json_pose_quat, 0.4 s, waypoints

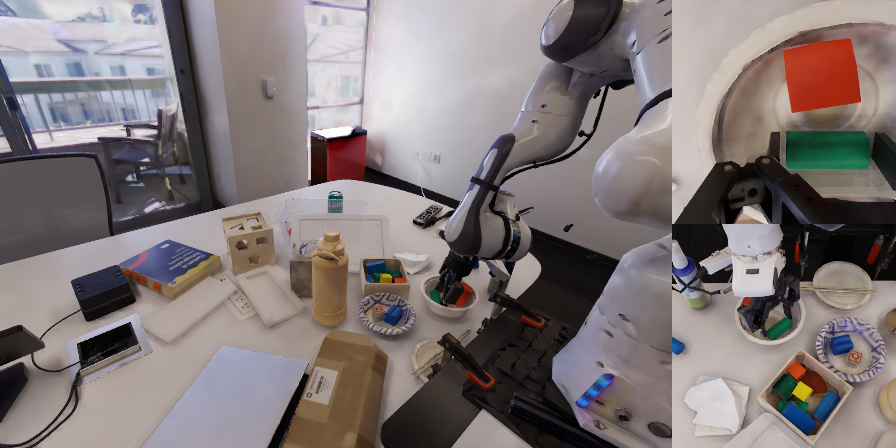R 369 -174 31, 17 13 -98, -64 77 -1, 68. Camera 38 530 647, 65 -59 -48, -66 -75 2
{"arm": {"position": [0.369, -0.174, 0.031], "rotation": [0.104, -0.340, 0.934, 0.032], "gripper": 0.068}}

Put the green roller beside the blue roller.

{"arm": {"gripper": 0.018}}
